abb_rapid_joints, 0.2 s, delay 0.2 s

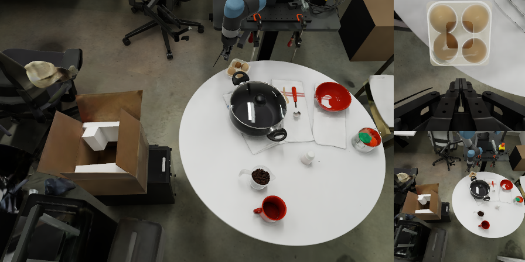R joints -233 -15 138 -213 -90 -117, 284 -160 91, 0 -1 -100, 90 -44 0, 1. Camera 1234 -305 1106, -47 0 -88, 0 100 0
MoveAbsJ [-233.3,-14.7,137.8,-213.3,-90.1,-117.3], vmax, fine, tool0;
g_MoveTo 1.4;

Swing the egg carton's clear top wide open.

MoveAbsJ [-233.2,-7.1,132.2,-215.3,-90.0,-117.6], vmax, fine, tool0;
g_MoveTo 0.1;
